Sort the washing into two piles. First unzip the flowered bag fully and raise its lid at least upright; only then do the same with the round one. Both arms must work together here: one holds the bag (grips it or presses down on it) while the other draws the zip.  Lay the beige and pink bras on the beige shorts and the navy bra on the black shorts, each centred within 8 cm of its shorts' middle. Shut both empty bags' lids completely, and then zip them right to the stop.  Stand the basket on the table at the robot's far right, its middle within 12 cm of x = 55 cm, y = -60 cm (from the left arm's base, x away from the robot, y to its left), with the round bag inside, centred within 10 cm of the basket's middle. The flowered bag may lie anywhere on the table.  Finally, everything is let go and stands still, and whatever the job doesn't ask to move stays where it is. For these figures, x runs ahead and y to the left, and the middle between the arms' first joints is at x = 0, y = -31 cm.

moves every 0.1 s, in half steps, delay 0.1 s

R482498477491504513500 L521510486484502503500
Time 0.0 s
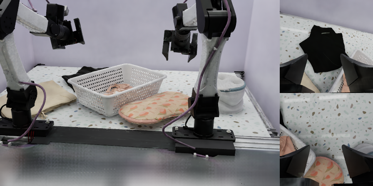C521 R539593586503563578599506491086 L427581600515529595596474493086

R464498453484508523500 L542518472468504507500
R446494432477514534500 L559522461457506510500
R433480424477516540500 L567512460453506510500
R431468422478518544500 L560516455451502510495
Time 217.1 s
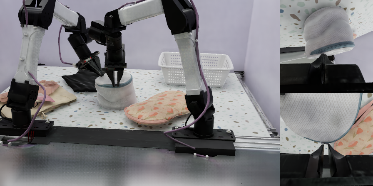C521 R477608543500594534600498505014 L461608568552582478572471563000

R524494520498430502500 L484532501501502512500
R522494524500428502500 L484532501501502512500
R520494524500428502500 L484532501501502512500
R519494528500428504500 L484532501501502512500
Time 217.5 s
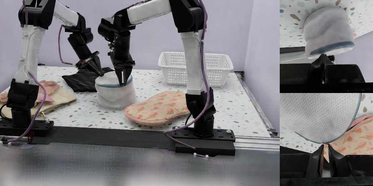C521 R481608544492595531596498529014 L461608568552582478572471563000

R517494531500428504500 L484532501501502512500
R513494531500428504500 L484532501501502512500
R511494533501428506500 L484532501501502512500
R509494533503428506500 L484532501501502512500
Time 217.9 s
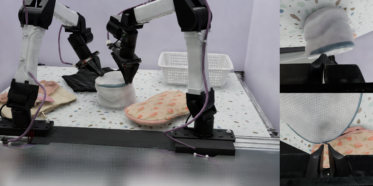C521 R486607548483595526582499557014 L461608568552582478572471563000

R507494536503426506500 L484532501501502512500
R505494538503428506500 L484532501501502512500
R503494540503426506500 L484532501501502512500
R499494540501426506500 L484532501501502512500
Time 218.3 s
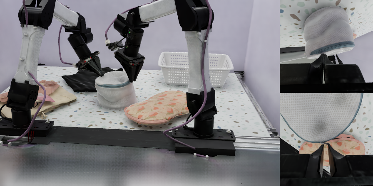C521 R490607552476595521563499578014 L461608568552582478572471563000

R497494540500426504500 L484532501501502512500
R496494541500426504500 L484532501501502512500
R492494541500426504500 L484532501501502512500
R490494541501426506500 L484532501501502512500
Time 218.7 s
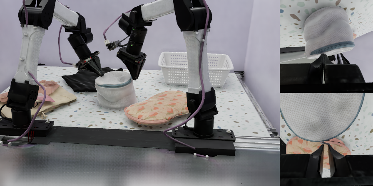C521 R492607556471595512539500592014 L461608568552582478572471563000

R488494541499428506500 L484532501501502512500
R484494542501428508500 L484532501501502512500
R481494540501428508500 L484532501501502512500
R479496540501428510500 L484532501501502512500
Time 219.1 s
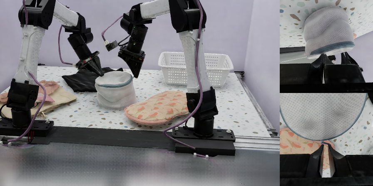C521 R492606561471596502511501599014 L461608568552582478572471563000

R477496540499428510500 L484532501501502512500
R479496530499444510500 L484532501501502512500
R476496526499448512500 L484532501501502512500
R476496524499452512500 L484532501501502512500
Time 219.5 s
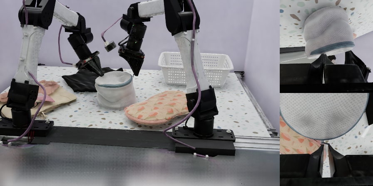C521 R492606566472596494484502599014 L461608568552582478572471563000

R474496524499454512500 L484532501501502512500
R474496522497454512500 L484532501501502512500
R474496522499456512500 L484532501501502512500
R474496522497456512500 L484532501501502512500
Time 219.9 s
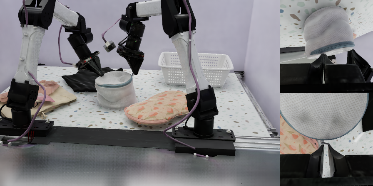C521 R491606568473596488467502594013 L461608568552582478572471563000

R473496518497462512500 L484532501501502512500
R477496512497472514500 L484532501501502512500
R479496508497482514500 L484532501501502512500
R480496506497488514500 L484532501501502512500
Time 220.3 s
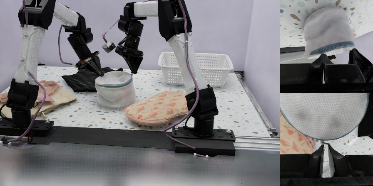C521 R490606570475596484454503589013 L461608568552582478572471563000

R480496504497490512500 L484532501501502512500
R480496504497490512500 L484532501503502512500
R482496502497492512500 L484532501503502512500
R484496501497496512500 L484532501501502512500
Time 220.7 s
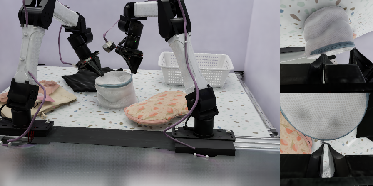C521 R490606571475595484452503588013 L461608568552582478572471563000

R484496499499498510500 L484532501501502512500
R486496501501500506500 L484532501503502512500
R490496503 L484532501503502512500
R490496503 L484532501501502512500
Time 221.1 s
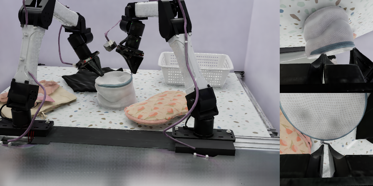C521 R490606571472594481451503587013 L461608568552582478572471563000

R490496503 L484532501501502512500
R490496503 L484532501501502512500
R490496503 L484532501503502512500
R490496503 L484532501503502512500
R490496503 L484532501503502512500
R490496503 L484532501503502512500
R492496503 L484532501503502512500
R492498503 L484532501503502512500
R492498503 L484532501503502512500
R492498503 L484532501503502512500
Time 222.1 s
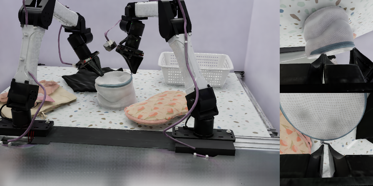C521 R490606571472594482451503587013 L460608568553582478572471563000

R492498503 L484532501503502512500
R492498503 L486532501503502512500
R494498503 L486532501503502512500
R494498503 L486532501503502512500
R494498501 L486532501503502512500
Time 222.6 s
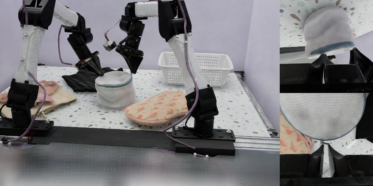C521 R490606571472594482452502588013 L460608568553582478572471563000

R494498501 L486532501503502514500
R496498500 L484532501503502514500
R496498500 L484532501503502514500
R496498498 L486532501503502512500
R496498498 L486532501503502512500
R496498498 L486532501503502514500
L484532501503502514500
R498498498 L486532501503502512500
L484532501503502512500
L486532501503502512500
R498498500500498502490 L490508501503502508490
R500500502 L494484501502500504500
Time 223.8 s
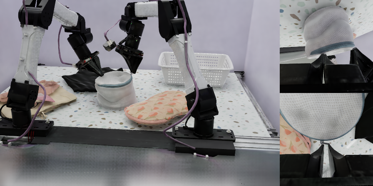C521 R489606572472594483452501587013 L460608568553582478572471563000

R502480500500502502490 L494460499502500502500
R504462498500506502490 L496436496502500500500
R511454487500522502490 L491416489500502502500
R522450478498538500490 L488400483
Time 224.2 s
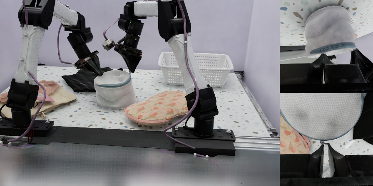C521 R488605572471594484451500587013 L459608567551583477572474564000

R547464464494554495490 L491410485
R572470450489562487490 L495424484506504495500
R580478445489568485490 L499434490505504494500
R574484449490570483490 L502440496509504491500
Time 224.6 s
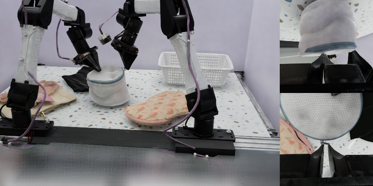C521 R483601569461592491466495594013 L458602566547584475574478564000

R570490454492572483490 L502444498509502491500
R569490458492572481490 L502446500509502489500
R569492460494574480490 L502450500509502489500
R569496464494576478490 L504460500507502491500
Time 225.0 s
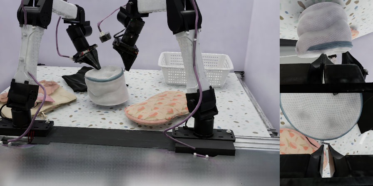C521 R483599562458591497491499600013 L458599565547585475574477563000

R569502464494578476490 L504476498503500494500
R567504464496578476490 L504492500
R565504468496578476490
R566504470496578476490 L502504502
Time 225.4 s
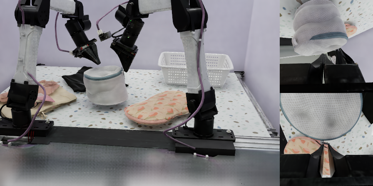C521 R482599556458591505517503598013 L458595565549584478574473562000

R562502475498580476490 L502504502
R560506477498580476490 L502506502
R558506477498582476490 L502506502
R558506479500582476490 L500506502
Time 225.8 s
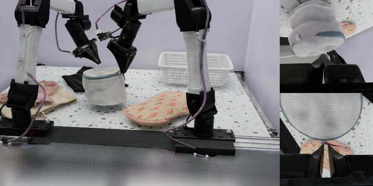C521 R480598551461591512540505592013 L458594565550583477574473562000

R557506485502582476490 L500506502
R557506487502582476490 L500508502
R554506493502584476490 L500506502
R554506495504584476490 L500506502
